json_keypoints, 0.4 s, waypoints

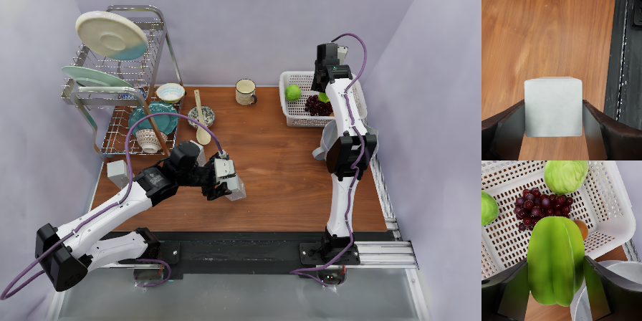R 562 -333 220, 62 -42 -66, -41 -89 17, 55. L 179 39 212, 20 -84 -51, -98 -18 -10, 57. Camera -160 5 965, 48 -1 -88, 0 -100 1
{"right": {"points": [487.2, -282.9, 298.9, 577.7, -299.2, 213.1, 546.5, -366.4, 226.0]}, "left": {"points": [154.5, 140.1, 272.4, 141.5, 32.5, 208.1, 216.6, 46.5, 215.4]}}

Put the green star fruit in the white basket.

{"right": {"points": [524.9, -255.3, 211.6, 615.9, -258.9, 131.5, 609.5, -293.3, 133.4]}, "left": {"points": [154.3, 140.0, 272.5, 161.3, 36.2, 210.0, 196.8, 42.9, 213.5]}}
